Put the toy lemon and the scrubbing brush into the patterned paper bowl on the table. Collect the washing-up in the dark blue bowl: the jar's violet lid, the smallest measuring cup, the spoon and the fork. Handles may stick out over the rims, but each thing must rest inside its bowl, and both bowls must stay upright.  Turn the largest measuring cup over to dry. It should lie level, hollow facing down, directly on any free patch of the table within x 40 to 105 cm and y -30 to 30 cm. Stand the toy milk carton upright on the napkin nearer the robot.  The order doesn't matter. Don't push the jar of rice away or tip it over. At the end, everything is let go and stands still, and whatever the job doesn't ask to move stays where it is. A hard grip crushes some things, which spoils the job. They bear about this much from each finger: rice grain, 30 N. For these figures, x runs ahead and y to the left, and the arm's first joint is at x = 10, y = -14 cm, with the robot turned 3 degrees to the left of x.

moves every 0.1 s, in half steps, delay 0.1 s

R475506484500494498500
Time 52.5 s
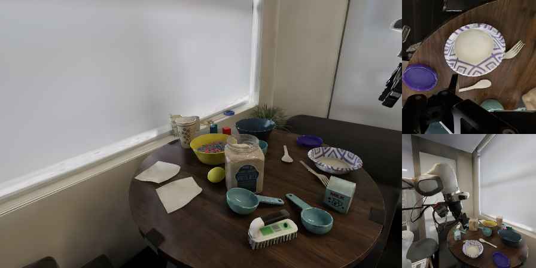C524 R618546380471595510443491418088e701500273

R450512470501486494500
R426516455501480492500
R435514462499484494500
R433516462499484496500
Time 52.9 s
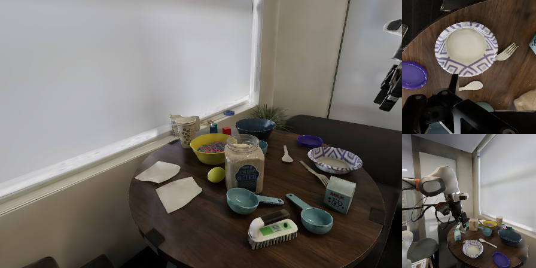C524 R610547375474596508450494414088e700499274

R429516463499484496500
R418516457499482496500
R434512466500486498500
R429514465499486496493
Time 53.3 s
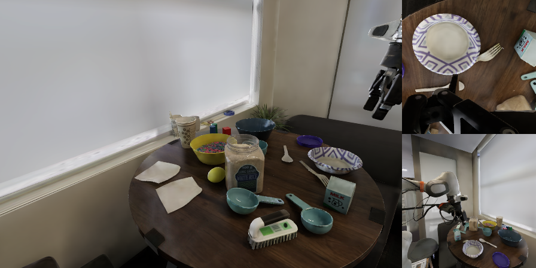C524 R601550369477597506459496409088e699496278

R427512463499486496493
R416512457499482496495
R430508469500486498500
R426506468500486498479
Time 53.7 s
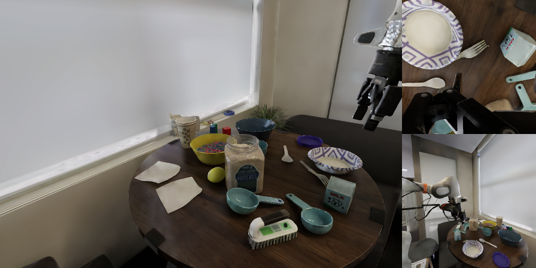C524 R591553363480598504467497406081e696494281

R422506466499486496479
R412506460499482496479
R428504469499486496488
R424504468499486496487
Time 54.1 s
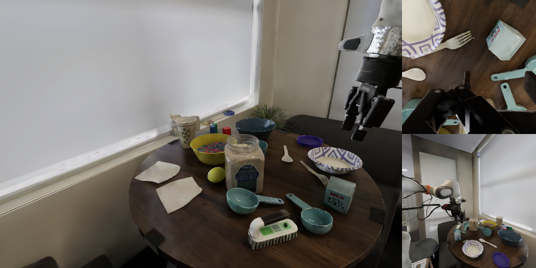C524 R582555357483599503476499403061e692491286

R420506467499486496489
R410508458499482494491
R426504468497486496500
R422506466497486496500
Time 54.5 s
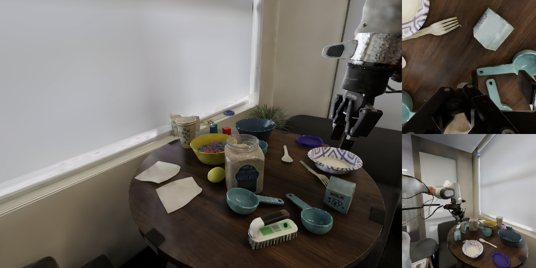C524 R574557352486599502484500401050e687488289

R417506465497486496500
R410508458499482494500
R423504466499486496500
R422506466497484496500
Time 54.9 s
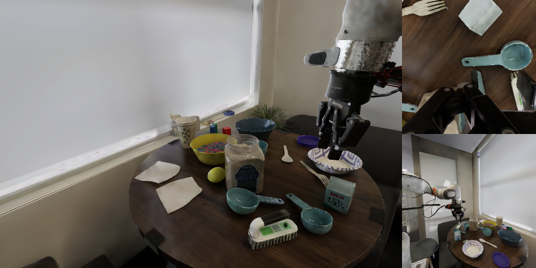C524 R562559345490600501494501400050e679485294

R417508465497484496500
R408508460499482494500
R424506468499484496500
R422508466499484496500
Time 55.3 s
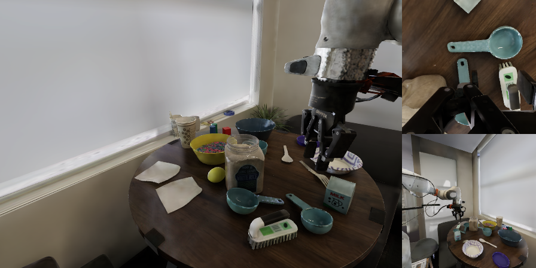C524 R554561340493600501501501400050e672484297

R420508467499482494500
R415508463499480494500
R426506472501482494500
R435506476501482494500
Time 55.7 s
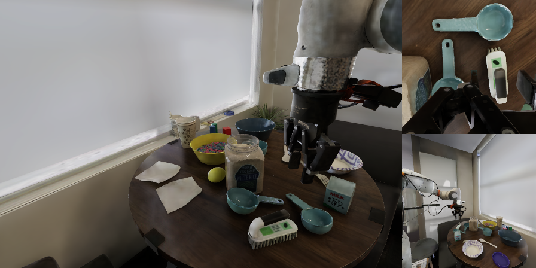C524 R544564334495600499509500400050e663483301

R444502483501484494500
R453500485503486493500
R460498488503488493500
R468496491503488493500
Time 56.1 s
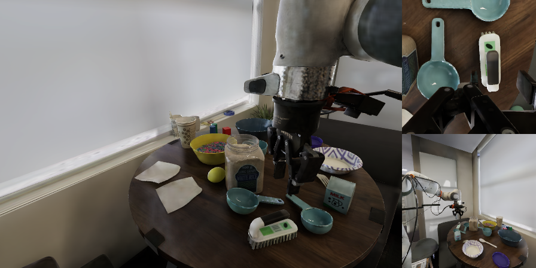C524 R535566329497600499516499401050e654483304

R475496494503490493500
R479494495501490494500
R481494497501492496500
R481494497503492495500
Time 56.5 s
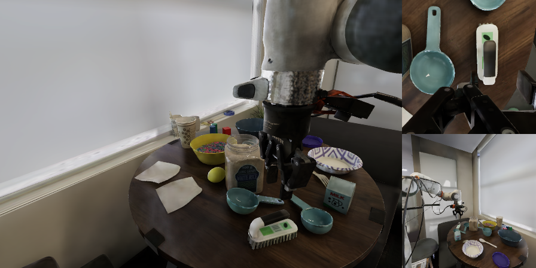C524 R532566328498600499519499402050e650484305

R481496497503492495500
R486494498503492495500
R492494499501494496500
R496492503501496496500
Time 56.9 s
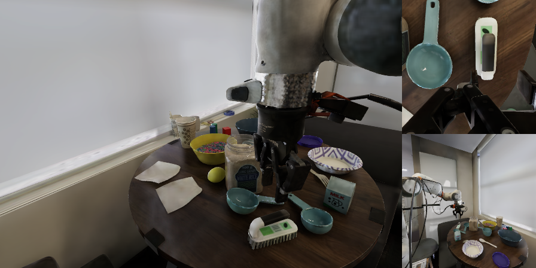C524 R529567326499600499521499402050e648484306

R499492504
R499492504
R501492504
R499494504
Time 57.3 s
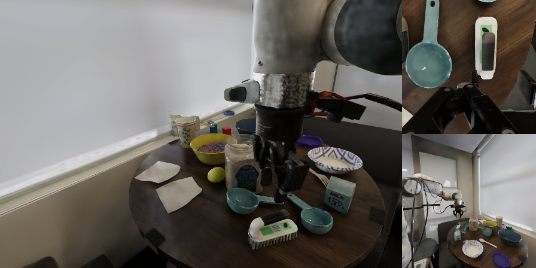C524 R529566326500600499521499402050e647484306

R499496504
hold
hold
hold
